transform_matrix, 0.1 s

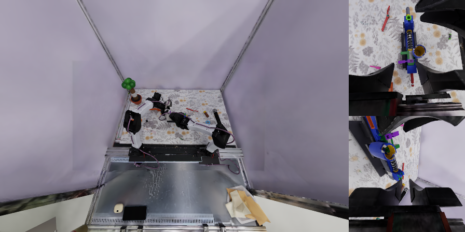R 313 -58 162, 82 11 -57, 58 -11 81, 24. L 363 51 124, -1 -82 -58, -100 3 -3, 68. Camera -175 -4 972, 50 0 -87, 1 -100 0
right matrix: -0.026 0.579 0.815 0.313 0.989 -0.105 0.107 -0.058 0.148 0.809 -0.569 0.162; gripper: 0.024
left matrix: -0.038 -0.999 -0.008 0.363 -0.577 0.029 -0.816 0.051 0.816 -0.026 -0.577 0.124; gripper: 0.068

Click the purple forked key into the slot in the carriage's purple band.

right matrix: -0.025 0.578 0.815 0.312 0.989 -0.106 0.105 -0.058 0.147 0.809 -0.569 0.162; gripper: 0.023
left matrix: -0.013 -1.000 -0.017 0.361 -0.583 0.022 -0.812 0.047 0.813 -0.001 -0.583 0.111
